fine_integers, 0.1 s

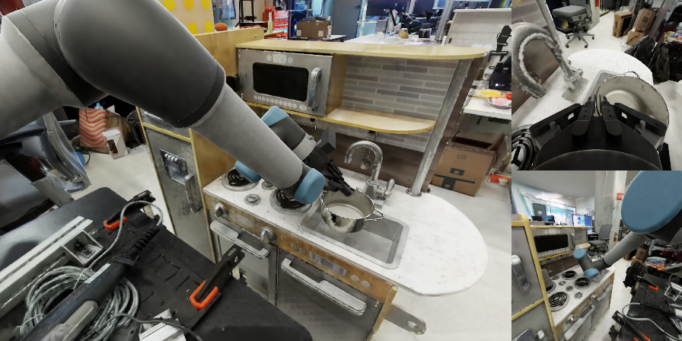R 838 -159 149, 31 -68 -66, -91 -41 0, 9. Camera 260 -327 581, 64 54 -55, 63 -77 -3
83838,-15890,14928,21112,-13669,9543,870

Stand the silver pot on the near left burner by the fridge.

83662,-13707,14999,22583,-12526,9436,36
